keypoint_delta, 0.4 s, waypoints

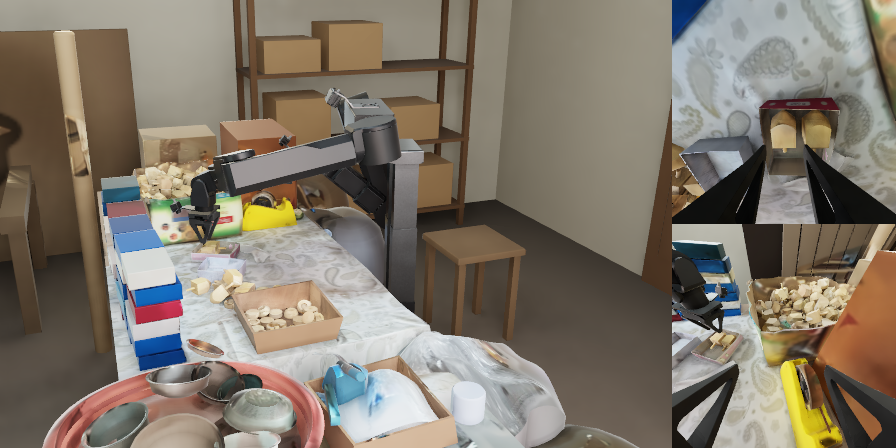R -216 620 2173, -93 37 -8, -10 -3 99, 99. L -395 744 1923, -2 100 -1, 19 2 98, 41. Base. Camera 816, 0 34 94, 100 0 0

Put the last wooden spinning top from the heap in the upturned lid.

R500500500500500500500500500 L519451481489501492481498503 B500500500
